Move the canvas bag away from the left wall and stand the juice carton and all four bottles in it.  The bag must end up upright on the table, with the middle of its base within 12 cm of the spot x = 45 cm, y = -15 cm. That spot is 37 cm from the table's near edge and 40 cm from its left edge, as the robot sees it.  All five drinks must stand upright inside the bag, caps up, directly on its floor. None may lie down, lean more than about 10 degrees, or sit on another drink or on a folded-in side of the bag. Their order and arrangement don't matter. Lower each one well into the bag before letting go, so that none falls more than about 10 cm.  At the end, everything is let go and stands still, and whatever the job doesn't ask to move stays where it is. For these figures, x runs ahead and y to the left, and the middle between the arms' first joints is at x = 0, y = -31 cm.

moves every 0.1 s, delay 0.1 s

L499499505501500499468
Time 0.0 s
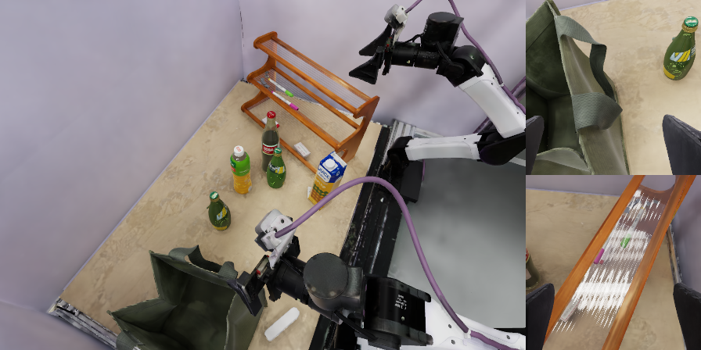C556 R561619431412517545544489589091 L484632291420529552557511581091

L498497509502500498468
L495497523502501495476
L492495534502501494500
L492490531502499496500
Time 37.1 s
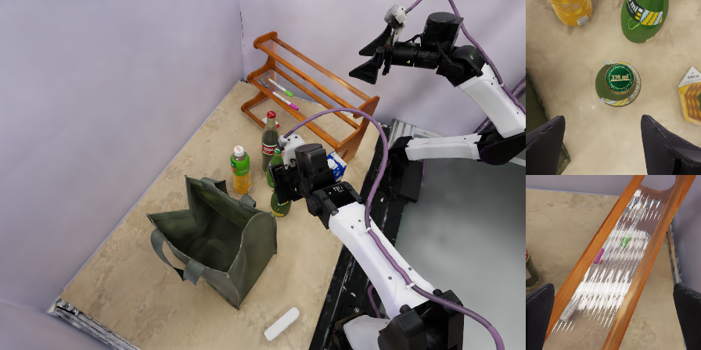C556 R561619431412517545544489589091 L509663353466563570590500544058

L501503512504505503500
L500506511503505502500
L500506511503505502500
L500505511503505502500
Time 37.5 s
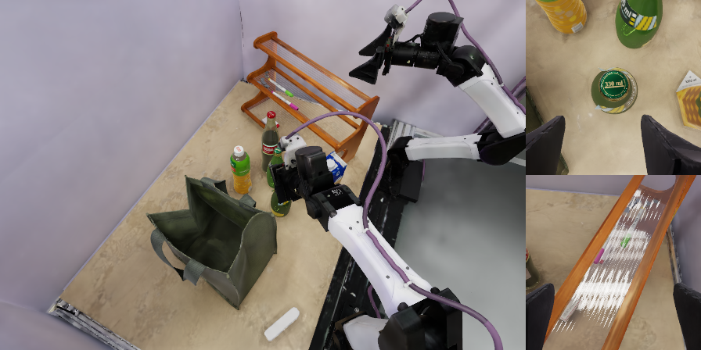C556 R561619431412517545544489589091 L509665355468561573591500541058

L500504509502504501500
L499503508501503501500
L499502507501503501500
L499503506
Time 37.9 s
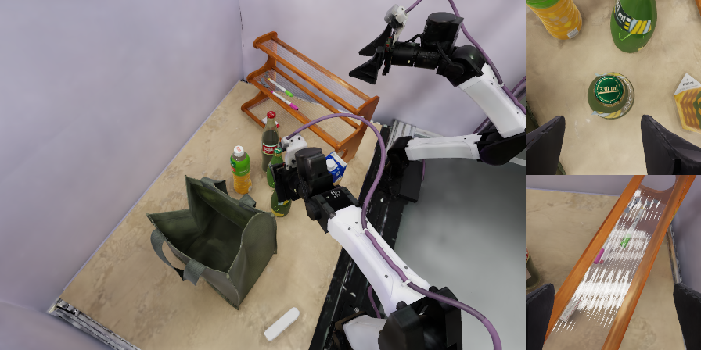C556 R561619431412517545544489589091 L510665356469559575592500539058

L499503505
L500504505
L499504504
L499505503
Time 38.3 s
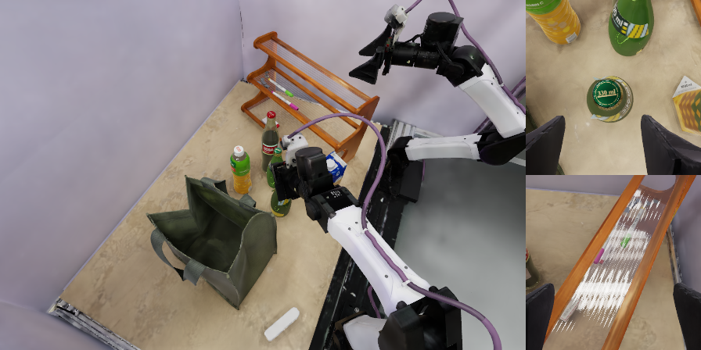C556 R561619431412517545544489589091 L510665357470558576593500537058

L499506502
L499505501
L500503500
hold
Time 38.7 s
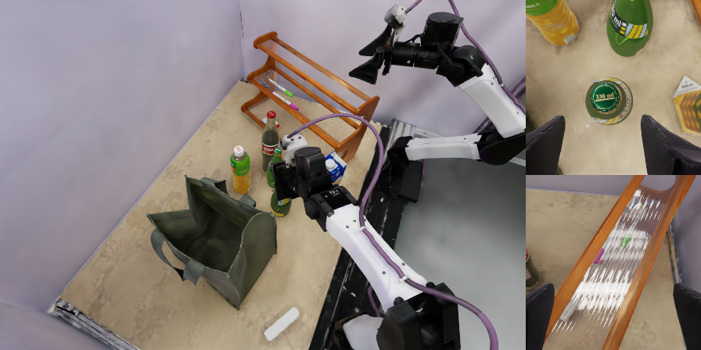C556 R561619431412517545544489589091 L510666357470558576593500536058

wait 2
L498504503
L497508506
L495515511
L494519512
L494517513
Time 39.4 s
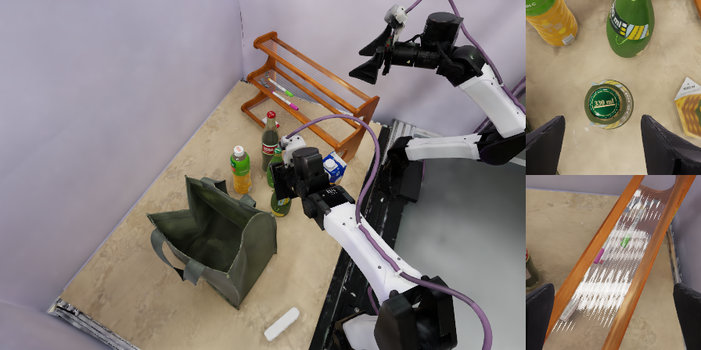C556 R561619431412517545544489589091 L509669359471559575593500536058

L494513512
L495506510
L496504508
L496504507
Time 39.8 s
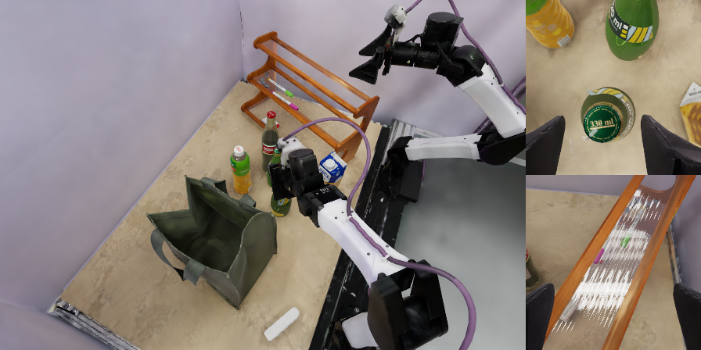C556 R561619431412517545544489589091 L508674362471560575593500536058

L496505507
L496507506
L497507506
L497505504
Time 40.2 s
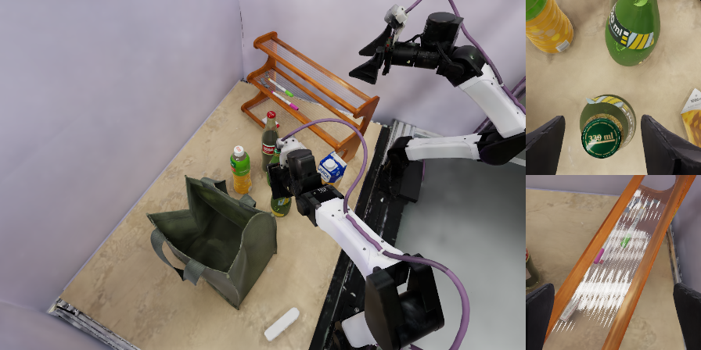C556 R561619431412517545544489589091 L507676364471559575593500536058

L498502503
L498500501
hold
hold
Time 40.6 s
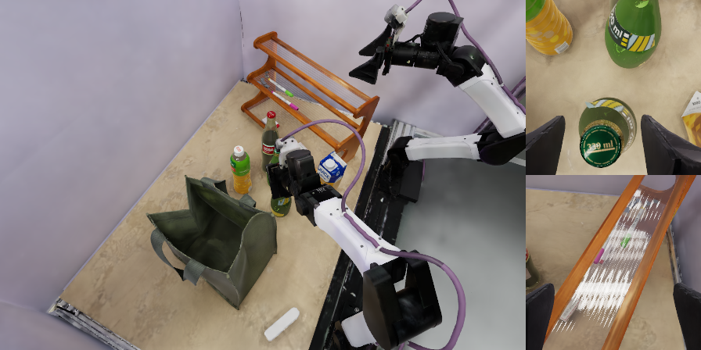C556 R561619431412517545544489589091 L507677365471559576593500536058

hold
hold
L499500500500499500460
L499500500500499500460
L499500500500499500460
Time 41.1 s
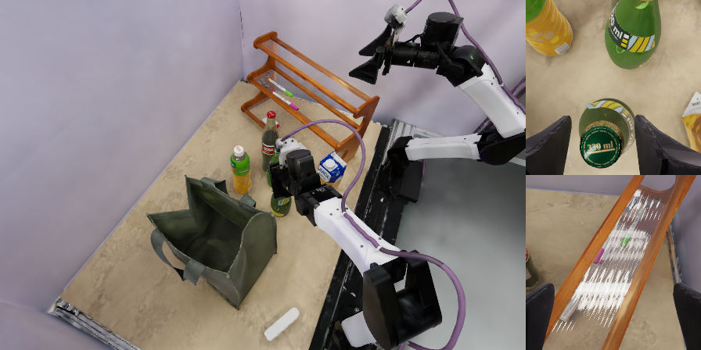C556 R561619431412517545544489589091 L507677365471558576593500536038

L499500500500499500472
L499500500500499500472
L499500500500499500472
L497488506504499501490
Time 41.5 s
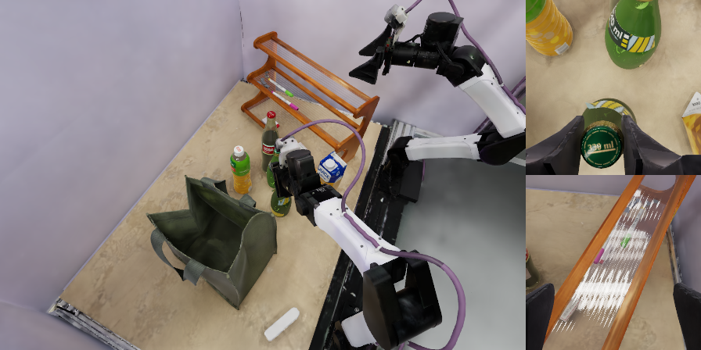C556 R561619431412517545544489589091 L507677365471558576593500536028

L495476512508500503490
L495464509508499503490
L496452507507499503490
L496432501507498503490
L497413497509497503490
L495415501512497505490
L494423504515497506490
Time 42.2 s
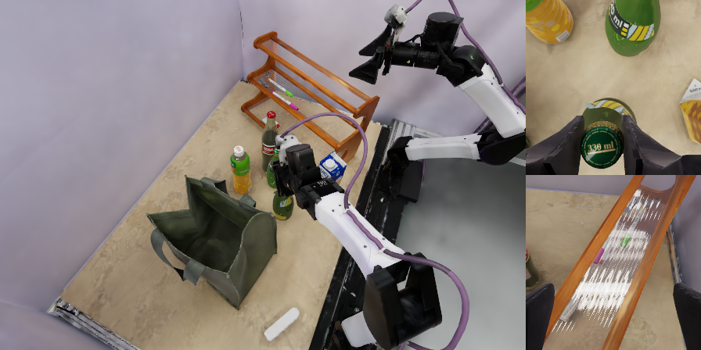C556 R561619431412517545544489589091 L508673363472564571593500536028

L495416495516495506490
L495425496515496506490
L495427498515496506490
L494411495518495508490
